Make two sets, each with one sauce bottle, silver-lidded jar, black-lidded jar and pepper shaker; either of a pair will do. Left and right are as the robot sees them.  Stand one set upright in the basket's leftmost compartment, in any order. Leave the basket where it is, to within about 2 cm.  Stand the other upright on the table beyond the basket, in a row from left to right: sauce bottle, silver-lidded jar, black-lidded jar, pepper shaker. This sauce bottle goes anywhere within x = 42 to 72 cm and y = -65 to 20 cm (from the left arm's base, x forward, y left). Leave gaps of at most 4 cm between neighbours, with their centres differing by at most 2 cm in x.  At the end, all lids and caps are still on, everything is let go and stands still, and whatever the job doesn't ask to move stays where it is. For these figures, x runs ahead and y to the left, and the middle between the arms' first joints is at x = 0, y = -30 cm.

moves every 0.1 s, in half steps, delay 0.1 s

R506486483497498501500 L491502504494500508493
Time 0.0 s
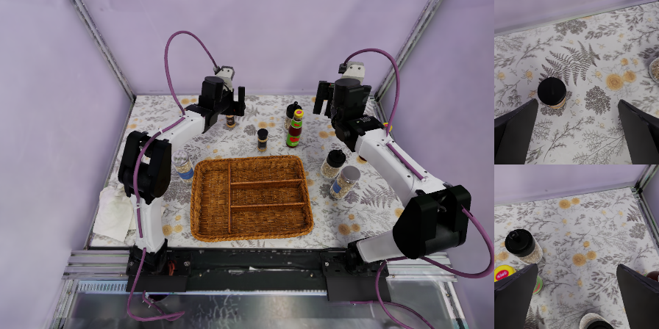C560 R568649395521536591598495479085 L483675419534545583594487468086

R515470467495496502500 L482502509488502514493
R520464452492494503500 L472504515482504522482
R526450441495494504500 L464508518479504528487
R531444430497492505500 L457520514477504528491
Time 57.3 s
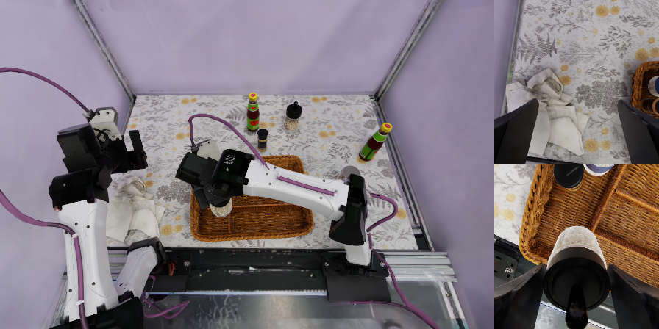C560 R473668321476587543590503544066 L413647344490558581599500512085

R464530470502510487490
R485534481502510487490
R501536489504508488490
R517548497504508488490
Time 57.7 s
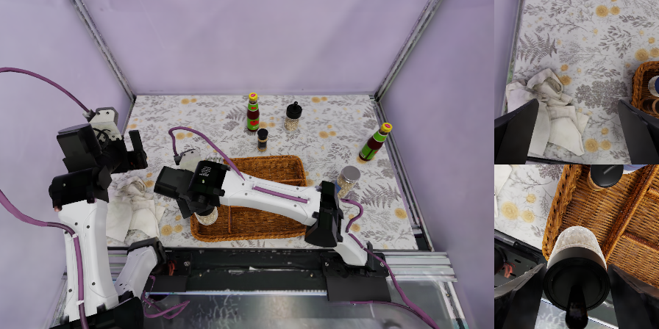C560 R464671317477587543590503543066 L413647344490558581599500512085

R519558503505506489490
R520570501505506489490
R515558501505504494490
R507538504506504501490
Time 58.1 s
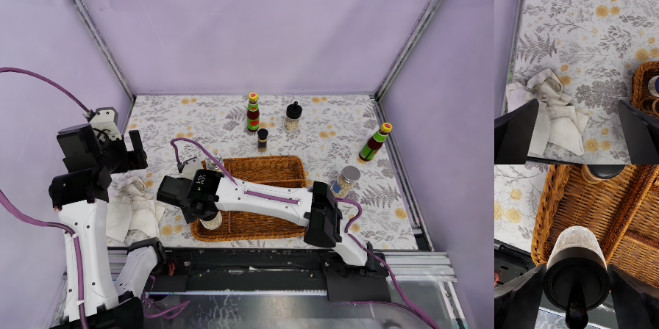C560 R465682316483589542591498542066 L413647344490558581599500512085

R505522503507502504490
R507514504507502504490
R510506503507502504490
R513500502506502501490
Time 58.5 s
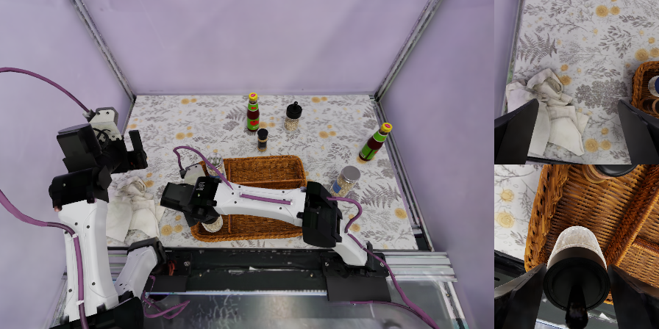C560 R465689316483589542591498541066 L413647344490558581599500512085

R513496502506502501490
R515494501506502501490
R518500500506502501490
R521500499505502498490
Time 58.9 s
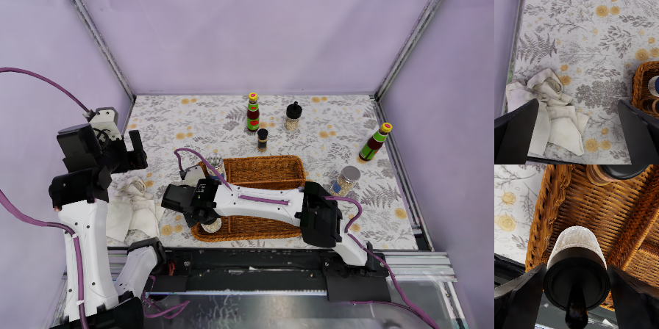C560 R464691317481588543591499541066 L413647344490558581599500512085

R521496499505502498490
R521494499506502496490
R520496501506502496490
R520496501505502496490
R520496501505502496490
